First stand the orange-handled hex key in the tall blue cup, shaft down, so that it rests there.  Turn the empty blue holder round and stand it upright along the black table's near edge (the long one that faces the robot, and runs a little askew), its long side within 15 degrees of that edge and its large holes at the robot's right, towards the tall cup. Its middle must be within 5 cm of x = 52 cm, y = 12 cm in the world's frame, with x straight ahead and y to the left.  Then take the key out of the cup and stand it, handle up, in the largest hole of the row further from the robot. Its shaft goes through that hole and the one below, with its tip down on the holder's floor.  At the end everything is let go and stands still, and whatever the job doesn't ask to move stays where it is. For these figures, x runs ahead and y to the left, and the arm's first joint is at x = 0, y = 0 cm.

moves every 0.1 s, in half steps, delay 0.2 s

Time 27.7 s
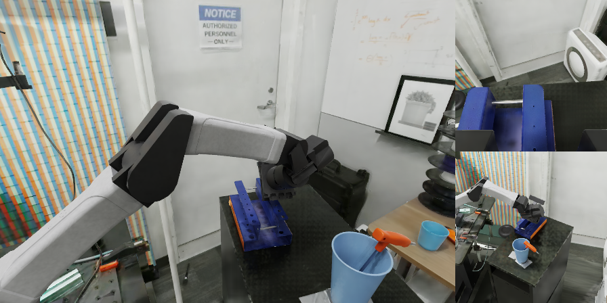C525 R524600384483559579598503518021

R502510513507492493490
R500512508506492494490
R499512507504494496490
R500512508504494496490
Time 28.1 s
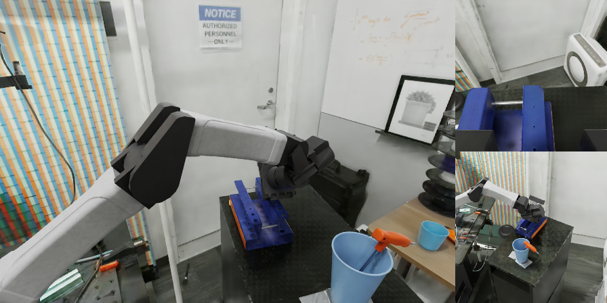C525 R524600385482557580598502520021

R499512507504494496490
R499512507504494496490
R500512506504494496490
R499512504501494496490
R499512504501494496525
R499510504501494496525
R499510504500496497523
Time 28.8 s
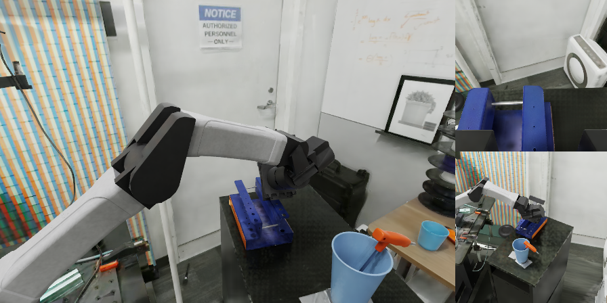C525 R524600386482556581598501521022

R496500501
R496484501
R497482500
R499482499
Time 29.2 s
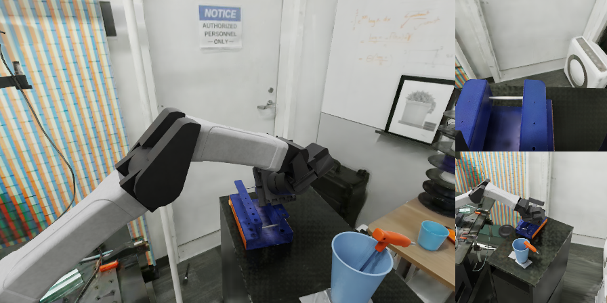C525 R525604386481556580597498525045

R501482499
R504462496500506500500
R507444493501508499500
R512408481501514496500
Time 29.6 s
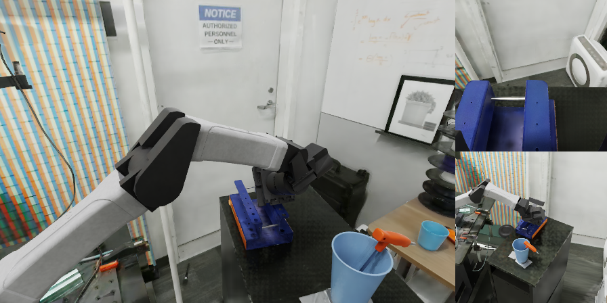C525 R524604386480556580597500524045

R518376470500520494500
R520368450499532496500
R524386432496544499500
R528422413492552503500
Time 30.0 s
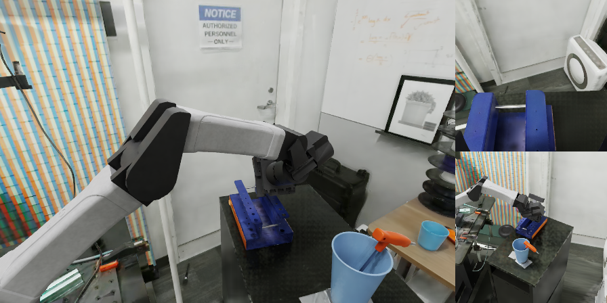C525 R524594386484557581598500519045

R529454403487558510500
R526472403485558513500
R524472406485558513500
R525466408486558509500
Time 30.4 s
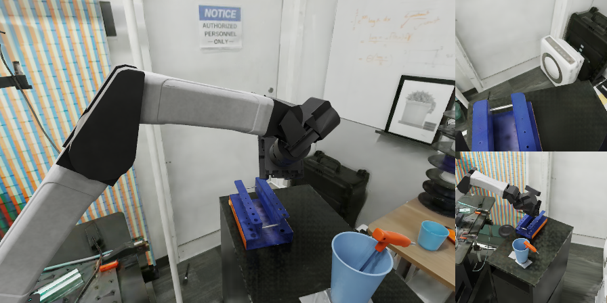C525 R528579376503558581600499497045

R528460408489560506500
R529462406489560506500
R529470406489560506500
R531478407489560506500
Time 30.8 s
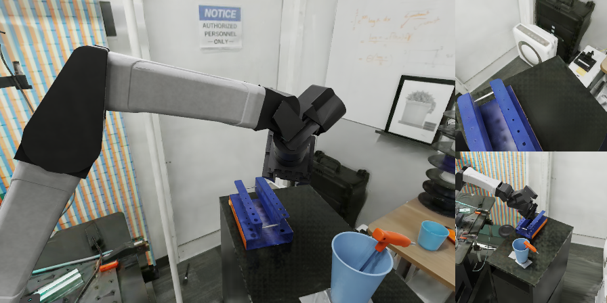C525 R531575365522563574595502470045

R528484408487560507500
R531486407487560507500
R529486406489560506500
R531486405487560504500
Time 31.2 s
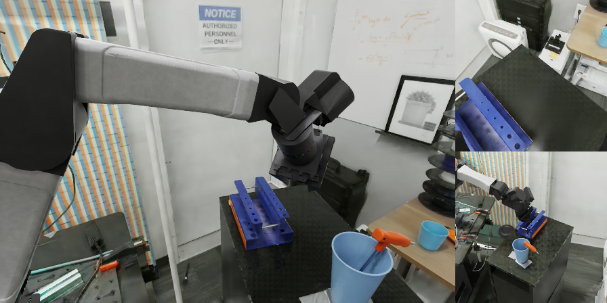C525 R536571354539568562584502446045

R531484405489560503500
R532482406489560503500
R536478407489560500500
R531472430493544496500
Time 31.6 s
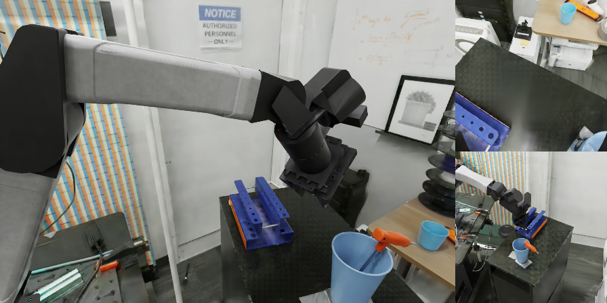C525 R540572343550574546566502425045

R534476436493542496500
R529486439493538499500
R531490441493538499500
R526502450494530500500
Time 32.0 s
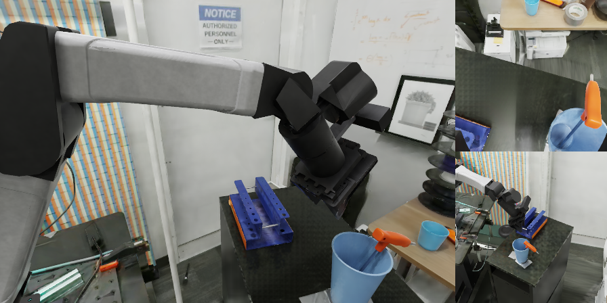C525 R543569335558575531549499413045

R522514454494526503500
R519520457494524506500
R519520457494522506500
R520516459494522503500
